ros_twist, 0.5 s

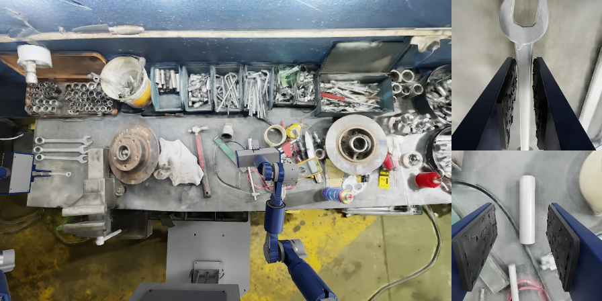R 511 -204 82, 33 5 -94, 12 -99 -1, 37. L 392 682 39, -1 -8 -100, 100 -1 0, 11. Camera 396 -99 1057, 11 0 -99, 2 -100 0

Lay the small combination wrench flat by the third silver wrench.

right_twist: {linear: {x: -0.001, y: -0.008, z: -0.102}, angular: {x: -0.01, y: -0.01, z: -0.02}}
right_gripper: {position: 0.030}
left_twist: {linear: {x: 0.005, y: -0.002, z: -0.038}, angular: {x: 0.00, y: 0.00, z: 0.00}}
left_gripper: {position: 0.000}
